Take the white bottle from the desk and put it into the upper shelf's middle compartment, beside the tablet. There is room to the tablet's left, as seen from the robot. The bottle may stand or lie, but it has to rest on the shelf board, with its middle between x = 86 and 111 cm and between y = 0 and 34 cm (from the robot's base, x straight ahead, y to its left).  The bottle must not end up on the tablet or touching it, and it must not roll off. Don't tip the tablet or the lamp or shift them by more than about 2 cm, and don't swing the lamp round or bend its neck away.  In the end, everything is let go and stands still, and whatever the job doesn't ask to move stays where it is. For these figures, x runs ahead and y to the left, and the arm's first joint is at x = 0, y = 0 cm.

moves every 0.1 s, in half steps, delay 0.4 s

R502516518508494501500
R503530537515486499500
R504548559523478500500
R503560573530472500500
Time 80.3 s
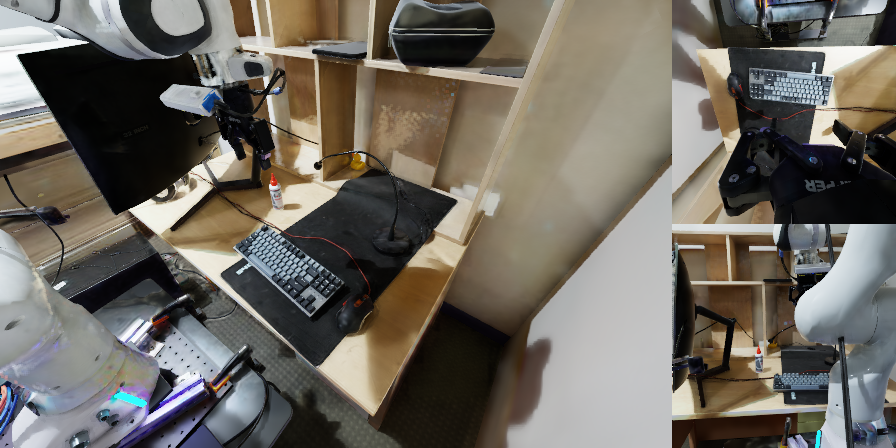C541 R453575383509600500422507563089e382485284

R502552563527474502500
R504552565529474502500
R504552570532472501500
R503542561528476500500
R504546563528474500500
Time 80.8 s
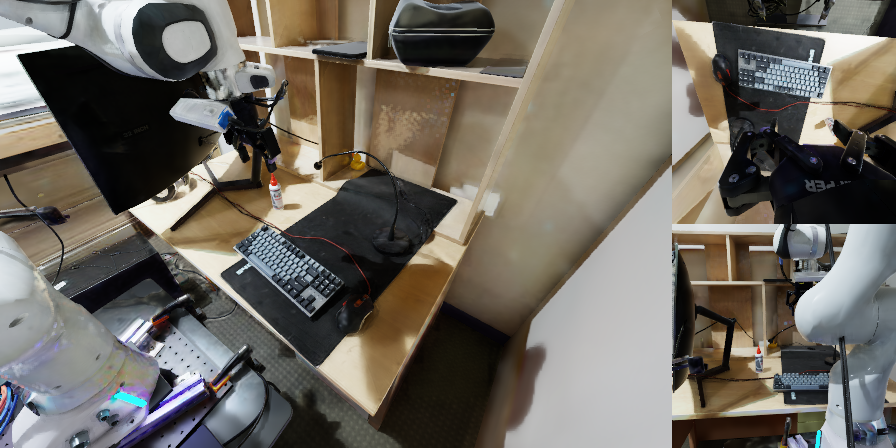C541 R454583392509599513416501554089e384485286

R506548570530470498500
R506538560526476499500
R509544563529474498500
R510548570531470497500
R510536555525476496500
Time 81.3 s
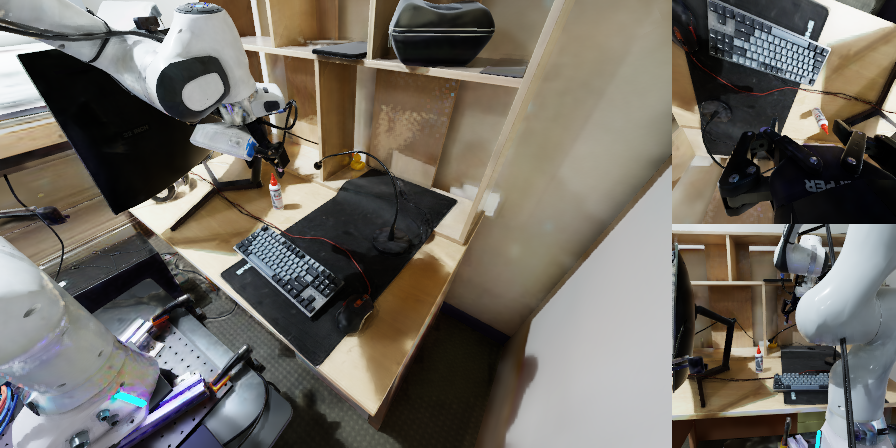C541 R454591403505595532408492539089e391484292

R513540556525476494500
R515524546519482494500
R516524559525478494500
R517516551519482494500
R519524563525478494500
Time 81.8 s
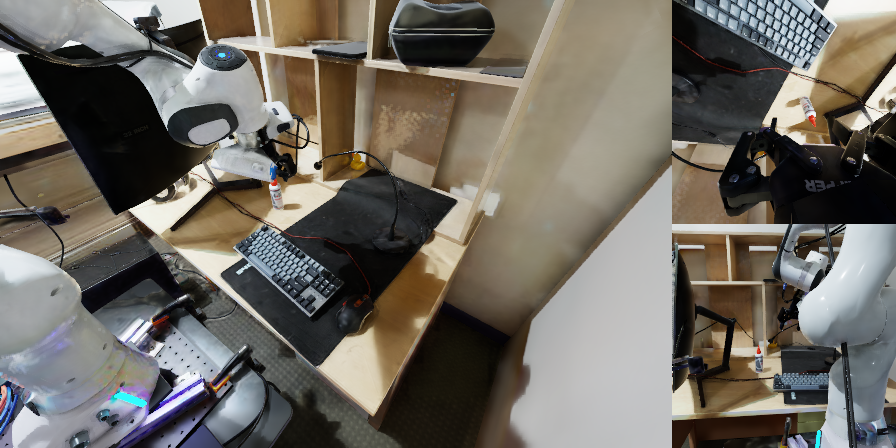C541 R453600412498588547404485523089e397484300

R517532575530472494500
R512540583536466494500
R515544587540462496500
R517544587541462494500
R520542584543462494500
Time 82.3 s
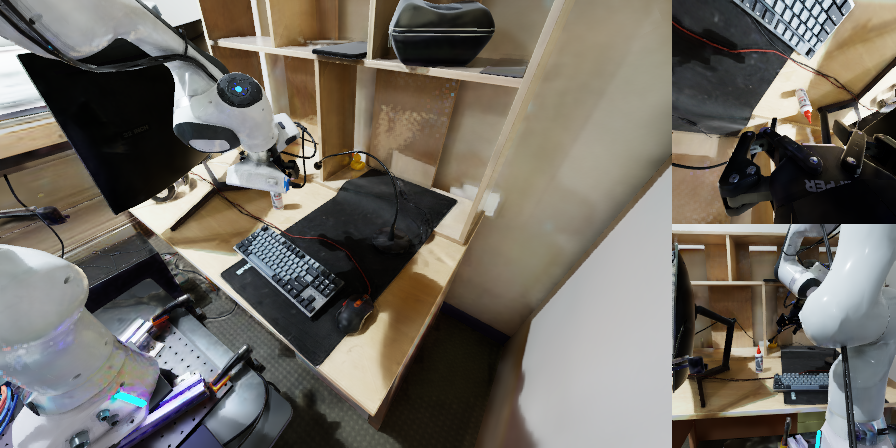C541 R453604420492580559402484508089e401486310

R522538579543464494500
R520536572543466494500
R522526555532474495500
R518522549529478496500
R513514545529478496500
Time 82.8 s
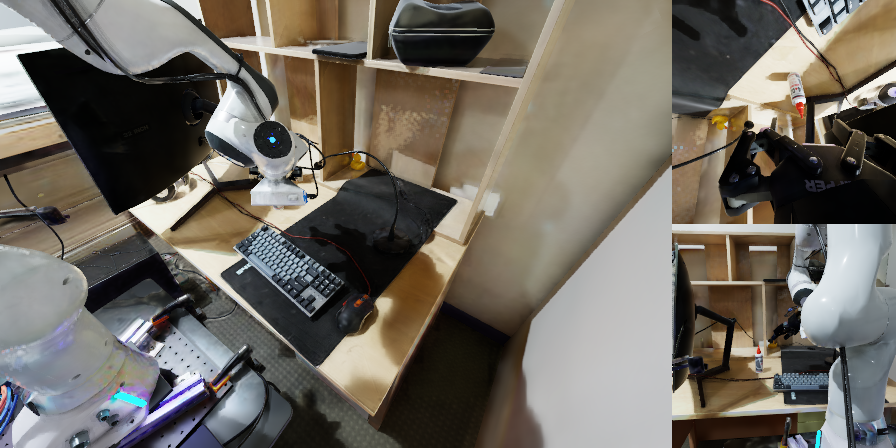C541 R451613432476564573403486481089e405491325

R510510542529480498500
R513508535524484498500
R512508530522486498500
R510506529522486498500
R508504531522484498500
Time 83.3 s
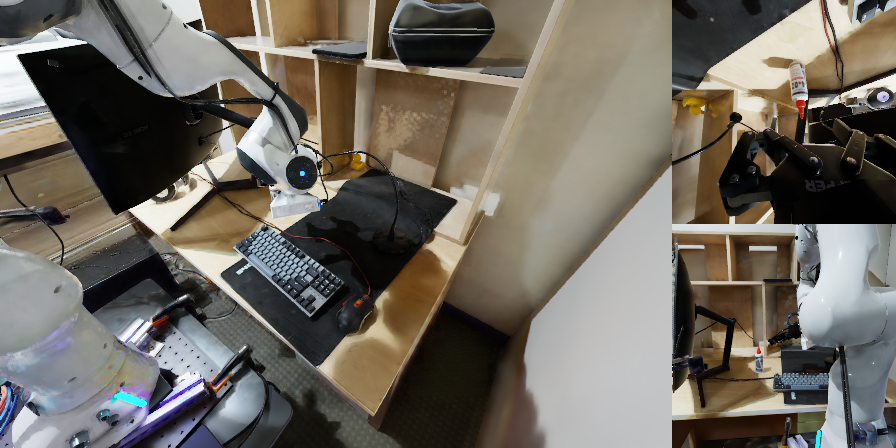C541 R451618439465551578407491464089e411498336

R506506530524484498500
R507506528522486499500
R508504524517490500500
R509500521513496499500
R511494517509498499500
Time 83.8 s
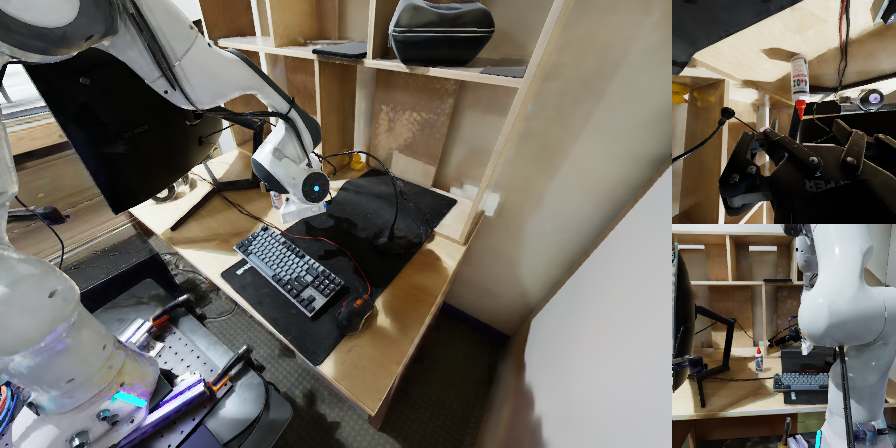C541 R451620442457543579411496454089e415502341

R509490516509500499500
R510488514508500501500
R510488512508500501500
R509492510506500500500
R507496505
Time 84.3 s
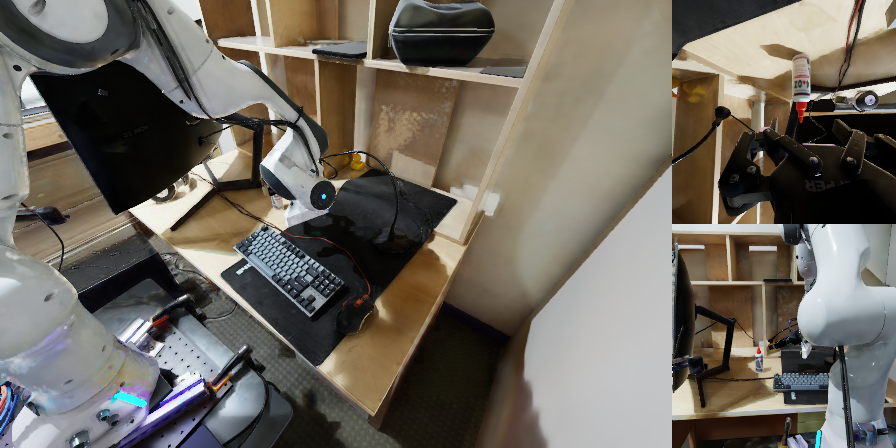C541 R450622443455540579413498451089e417506344

R503500503
hold
hold
hold
hold
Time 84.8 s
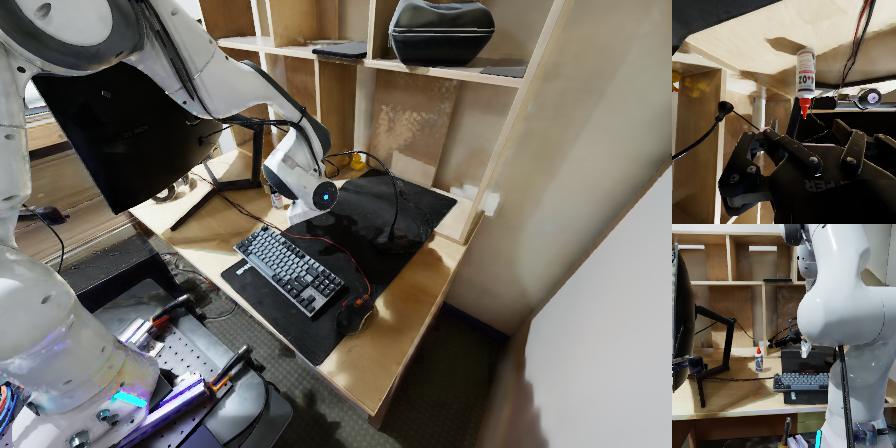C541 R452620445455537581413500451089e418506344

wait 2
R489526507500498500500
R480554514500496500500
R477572517500494500500
R468584529498492499500
R470582536498490499500
R473568537500492500500
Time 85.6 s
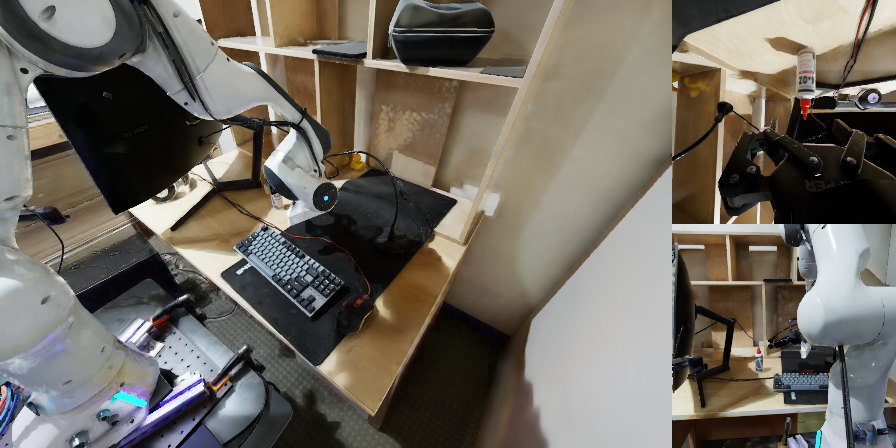C541 R451622445454537581413500451089e419508346

R477554540500494500500
R480540537
R481530535501496498500
R485524529
R488518526
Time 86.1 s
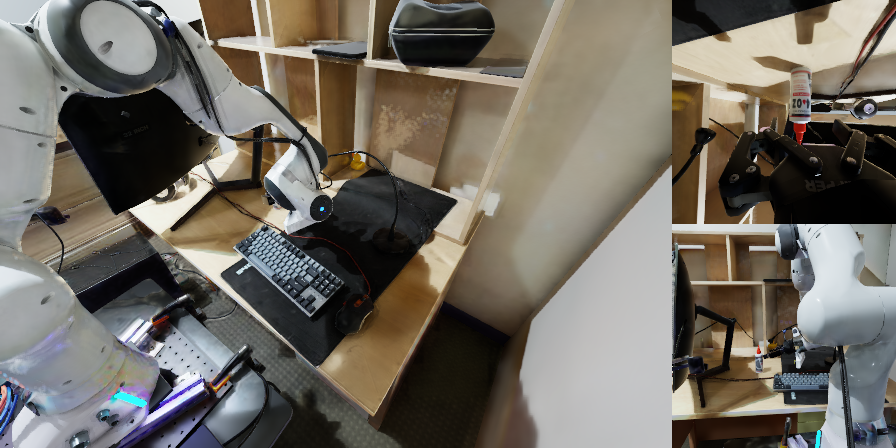C541 R444636450450537578415500447089e421515352

R490516522
R490514520
R489514519e480512518
R490514515e479510518
R490516515
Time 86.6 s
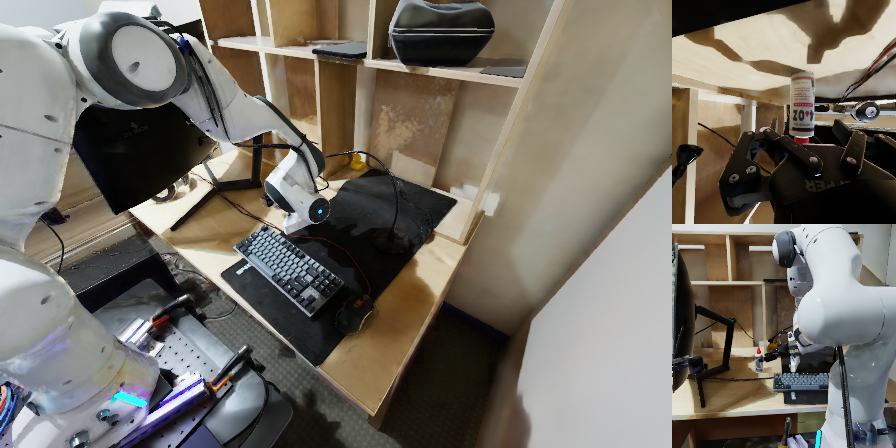C541 R441639455449536578416500445089e421520356

R490514515495498496500
R496512511495498496500
R500510506495500496500
R503510503495500496500
R502510501495500496500
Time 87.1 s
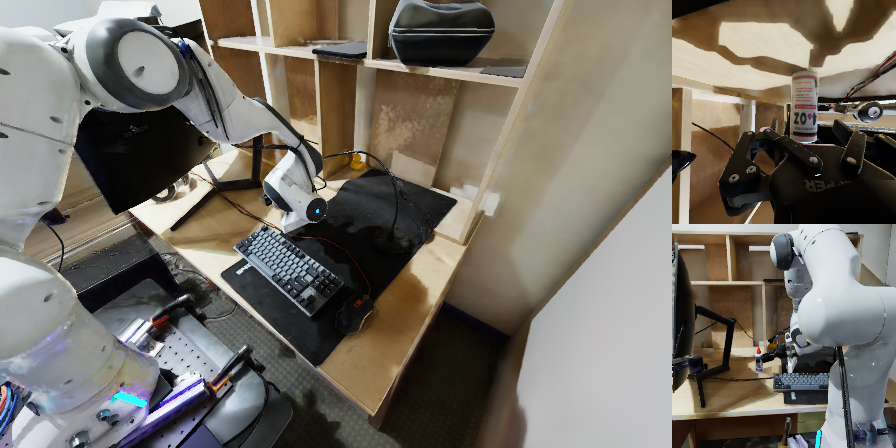C541 R439640458448535578417500445089e420522357

R502508501495500496460
R502508501495500496460
R500506500494500498460
R499506502496502499460
R501504503496502500460
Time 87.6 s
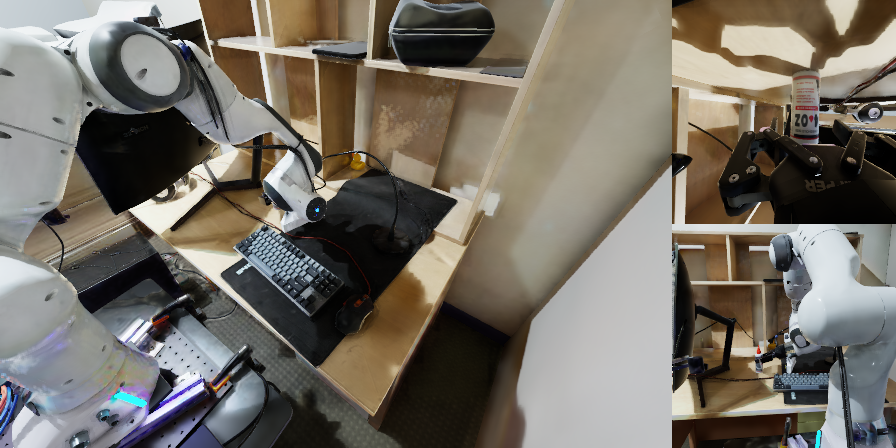C541 R439641459448535578417500445086e420522358

R502504501496502500460
R504502500497502501460
R503502499498500499460
R503502499500500500460
R503502499500500500460
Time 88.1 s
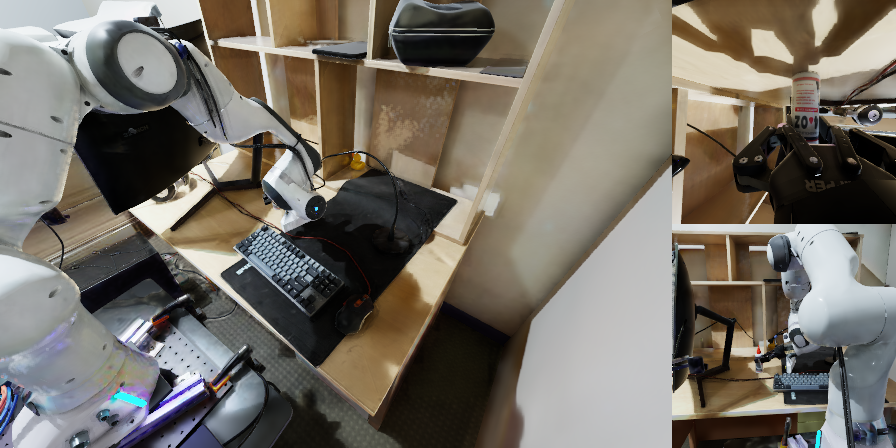C541 R438641459449537577417500444042e418522359

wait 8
R503470499
R503440499
R503394499
R500350500
R498318499
R490354492
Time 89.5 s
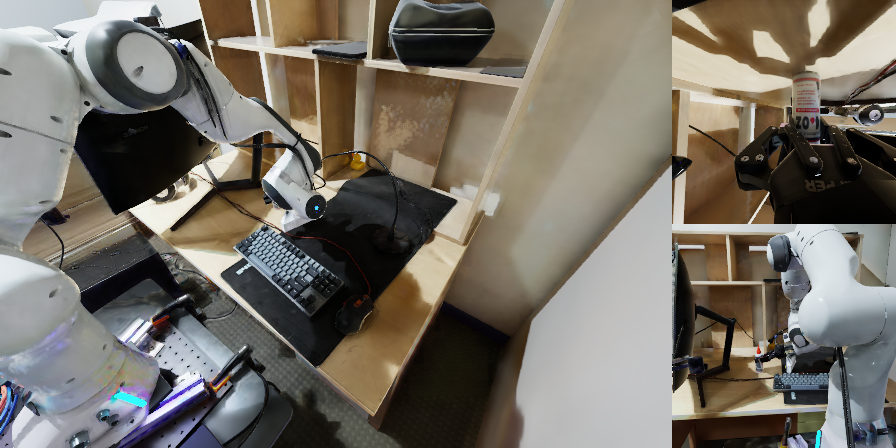C541 R440641459449538577416500445042e418521358

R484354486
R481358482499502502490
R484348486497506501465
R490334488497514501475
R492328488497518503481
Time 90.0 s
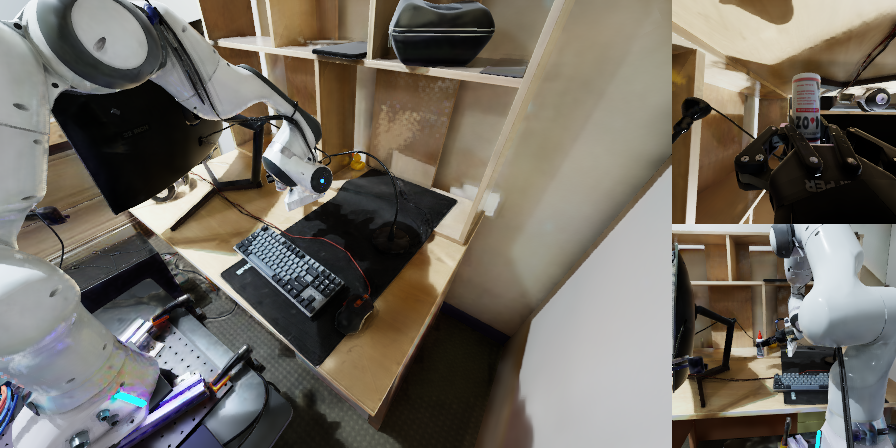C541 R444618463450537578416501445035e415511350

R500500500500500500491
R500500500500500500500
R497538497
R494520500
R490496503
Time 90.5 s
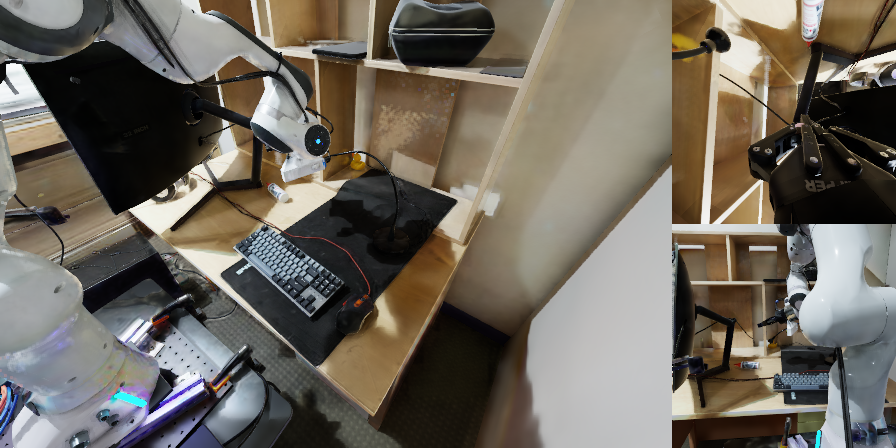C541 R448592466456537582412503452000e411502342

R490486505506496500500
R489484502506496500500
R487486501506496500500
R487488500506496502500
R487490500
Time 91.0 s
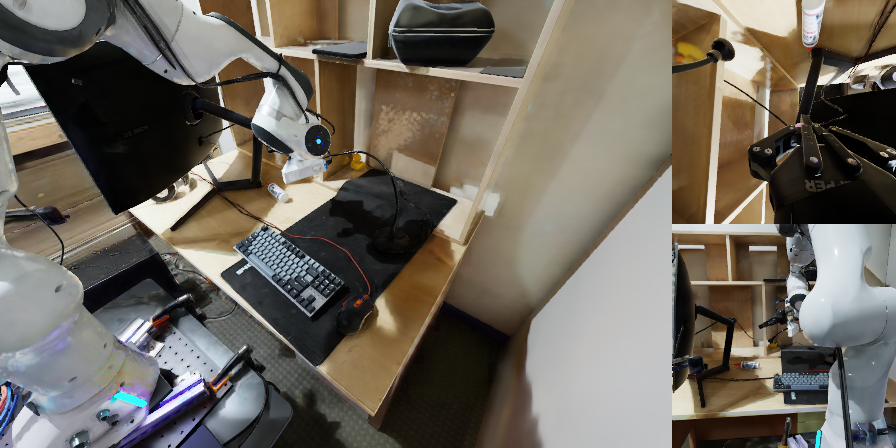C541 R449598465457540581412501453000e411502343

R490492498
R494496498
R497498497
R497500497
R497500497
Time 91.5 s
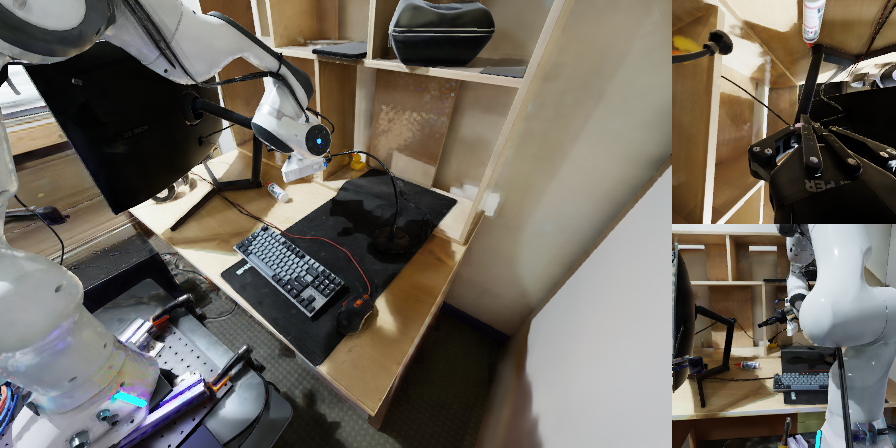C541 R448597466455538581413502451000e411502343

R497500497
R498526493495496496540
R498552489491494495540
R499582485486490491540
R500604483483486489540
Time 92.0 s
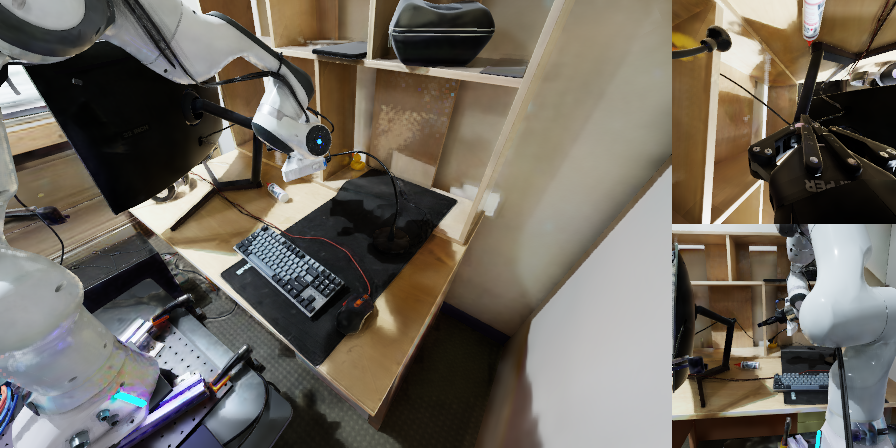C541 R448597466455537581413502451000e411503343

R501604485483484489540
R503606492483482489540
R504602500483482487540
R506596502485482488540
R507574505488486491532
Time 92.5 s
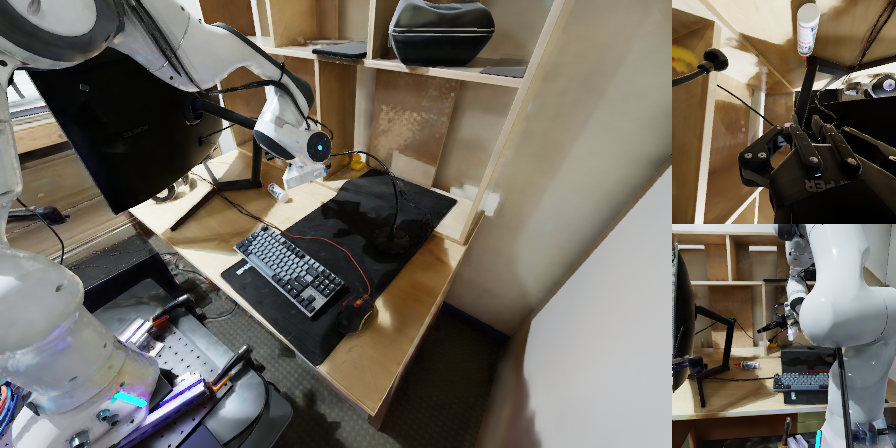C541 R447608463453543577415502447039e412505346

R506564507488488491523
R506554507490488492514
R506550507490490492505
R506546507492490493500
R506542507491492495500
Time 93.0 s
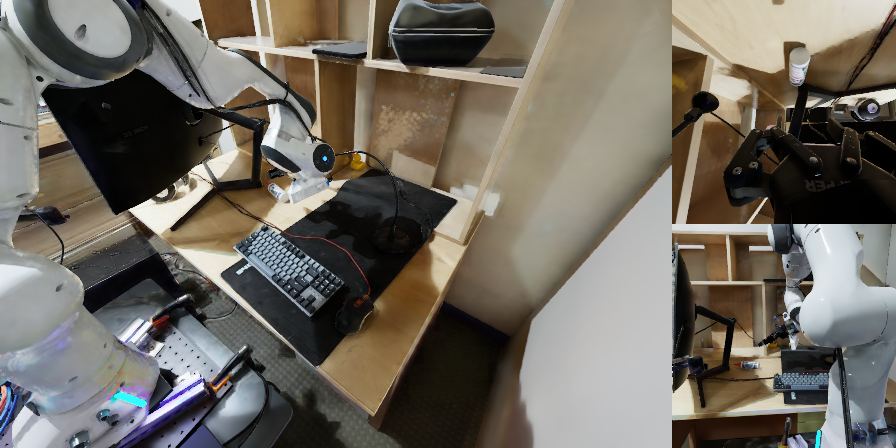C541 R447623461450551570419502441084e414512352

R509538505491492495500
R509534505493492495500
R509532505493492495500
R507532505493494495500
R507530505493494495500
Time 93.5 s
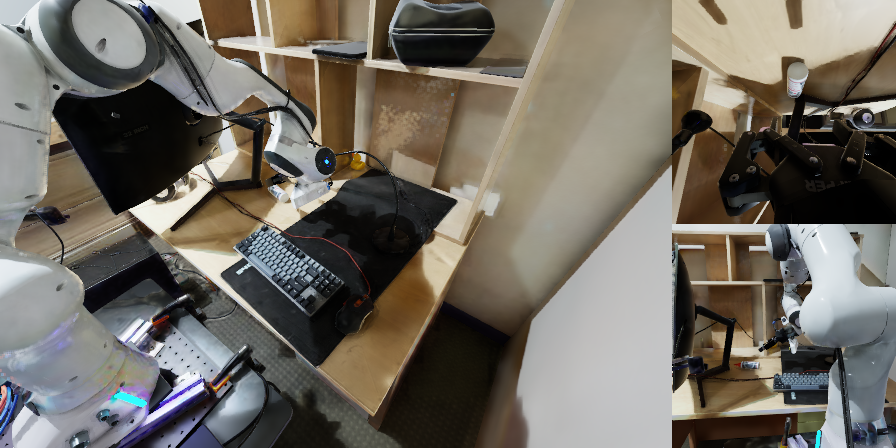C541 R446629461449555566422501438088e414515355

R507524505495494496500
R509518505495496496500
R509514505495496496500
R509510505495496496500
R507510505495496496500
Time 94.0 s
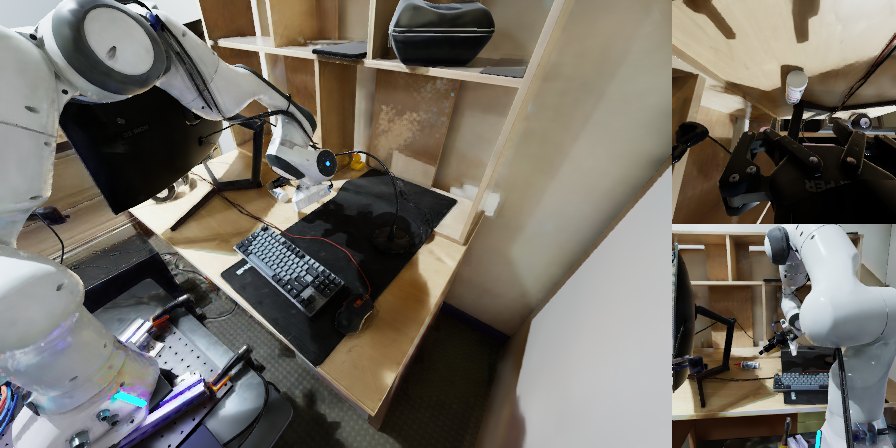C541 R446633461448556564423501437088e415517357

R507510505497496497500
R507510505
R507510505
R506506502
R504502501
